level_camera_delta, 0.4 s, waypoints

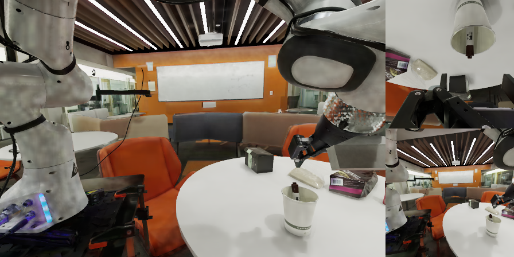R 286 174 431, 9 77 63, -99 2 12, 75. Camera 385, -1 18 98, 100 4 0

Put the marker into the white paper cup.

R489499504501499503513
